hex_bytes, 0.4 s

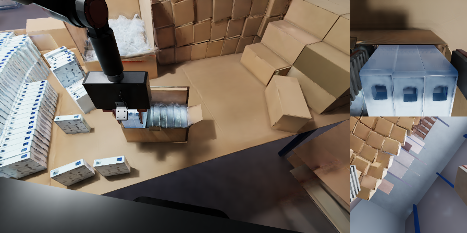R 500 72 251, -49 11 86, -51 -84 -19, 70. L -131 402 302, 0 100 1, -100 0 -1, 59. Base. Head 10 52. Camera 539, 1 79 61, 100 -1 0

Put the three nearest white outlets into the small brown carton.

80080080080080080000080280A8467FB8197FEBB7800800800800800
